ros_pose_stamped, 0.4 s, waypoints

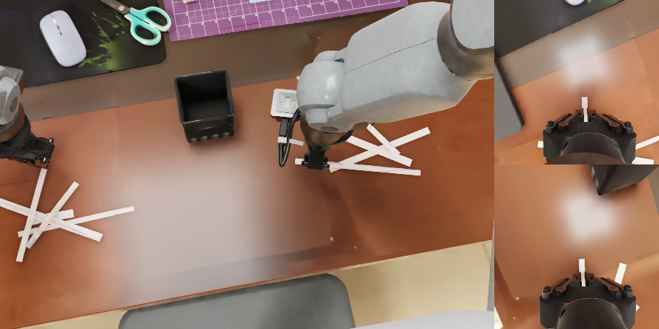R 422 -178 10, -1 0 -100, 95 -30 -1, 9. L 495 280 10, 0 0 -100, -36 -93 -1, 9. Camera 113 -11 1061, 29 -5 -95, -17 -99 0
right_pose: {position: {x: 0.4219, y: -0.1783, z: 0.0104}, orientation: {x: -0.807, y: -0.590, z: 0.003, w: 0.003}}
right_gripper: {position: 0.0092}
left_pose: {position: {x: 0.4946, y: 0.2799, z: 0.0102}, orientation: {x: -0.983, y: 0.183, z: -0.002, w: 0.003}}
left_gripper: {position: 0.0091}

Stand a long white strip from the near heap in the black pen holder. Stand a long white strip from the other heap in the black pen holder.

right_pose: {position: {x: 0.4375, y: -0.1667, z: 0.0673}, orientation: {x: -0.818, y: -0.571, z: -0.059, w: 0.025}}
right_gripper: {position: 0.0000}
left_pose: {position: {x: 0.4987, y: 0.2546, z: 0.0591}, orientation: {x: -0.977, y: 0.202, z: -0.048, w: -0.044}}
left_gripper: {position: 0.0000}
